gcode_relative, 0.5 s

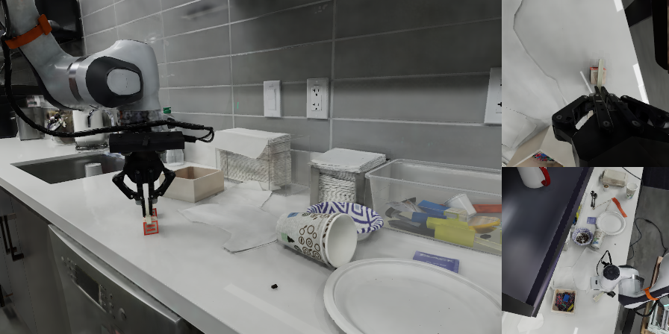R 412 156 40, -2 -1 -100, -93 36 2, 10. Camera 140 -523 288, 63 75 -22, 76 -65 -3

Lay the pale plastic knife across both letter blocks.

G91 G1 X0.3 Y-0.1 Z0.7 A0.0 B0.0 C0.0 S0.1
